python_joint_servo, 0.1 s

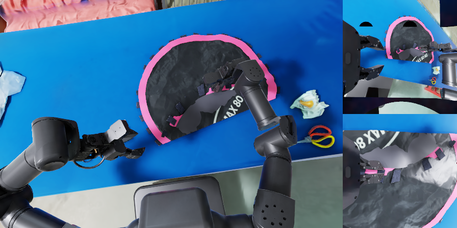R joints -56 -34 48 -51 25 -4 83, 592 -284 33, 5 15 -99, 97 21 8, 12. L joints -72 63 -43 -134 112 87 11, 314 111 258, 18 -45 -88, -94 -35 -1, 59. Camera 151 -26 1076, 30 -1 -95, -13 -99 -3
right.servo_j([-0.986, -0.585, 0.835, -0.897, 0.435, -0.065, 1.453])
right.gripper.move(0.012)
left.servo_j([-1.263, 1.104, -0.757, -2.335, 1.963, 1.519, 0.187])
left.gripper.move(0.059)

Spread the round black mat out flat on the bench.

right.servo_j([-0.975, -0.586, 0.837, -0.906, 0.437, -0.058, 1.455])
right.gripper.move(0.000)
left.gripper.move(0.060)
